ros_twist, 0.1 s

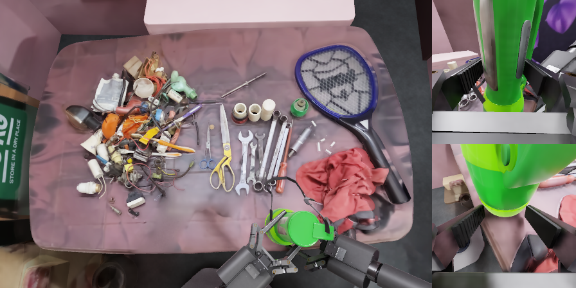R 464 -169 20, 30 70 -65, 92 -39 0, 68. L 484 -141 151, 72 -69 -8, -69 -72 -1, 61. Camera 493 -10 806, 25 8 -97, 7 -100 -7

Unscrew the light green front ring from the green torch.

right_twist: {linear: {x: -0.004, y: -0.008, z: -0.005}, angular: {x: 0.00, y: 0.00, z: 0.00}}
right_gripper: {position: 0.065}
left_twist: {linear: {x: -0.006, y: 0.000, z: 0.062}, angular: {x: 0.00, y: 0.00, z: 0.00}}
left_gripper: {position: 0.021}
